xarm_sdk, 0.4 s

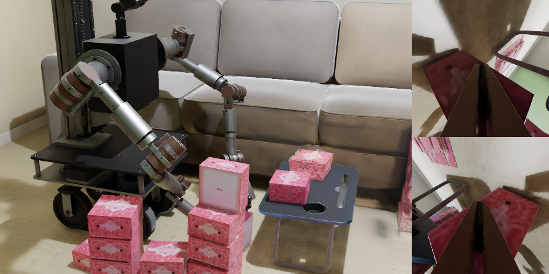R 454 -139 107, 69 30 -65, -71 13 -69, 0. L 483 39 107, 54 -54 -65, 70 -14 70, 0. Camera 944 -1739 1142, -32 88 -34, 94 34 0
right.set_servo_cartesian([454.2, -138.5, 106.7, -133.3, 17.8, -82.7])
right.set_gripper_position(0)
left.set_servo_cartesian([483.3, 38.5, 107.1, 132.9, 17.8, 60.8])
left.set_gripper_position(0)

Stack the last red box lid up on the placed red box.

right.set_servo_cartesian([438.5, -129.3, 110.4, -136.2, 19.0, -82.2])
left.set_servo_cartesian([462.2, 46.5, 111.1, 135.8, 18.7, 63.8])
